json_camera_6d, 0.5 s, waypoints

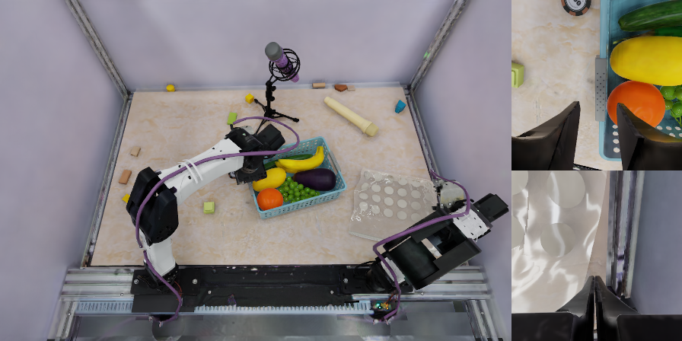R 575 178 943, 27 5 96, 95 -16 -26, 0. L -22 24 949, -11 11 99, 96 -25 14, 37. Camera 964, -3 -48 -87
{"right": {"position": [0.575, 0.178, 0.943], "rotation": [-0.142, -0.986, 0.091, 0.953, -0.161, -0.257], "gripper": 0.000}, "left": {"position": [-0.022, 0.024, 0.949], "rotation": [-0.260, -0.962, 0.076, 0.959, -0.248, 0.138], "gripper": 0.037}}

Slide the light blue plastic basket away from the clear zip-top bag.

{"right": {"position": [0.577, 0.178, 0.950], "rotation": [-0.137, -0.986, 0.094, 0.954, -0.157, -0.256], "gripper": 0.000}, "left": {"position": [-0.020, 0.038, 0.976], "rotation": [-0.262, -0.962, 0.072, 0.959, -0.252, 0.129], "gripper": 0.036}}
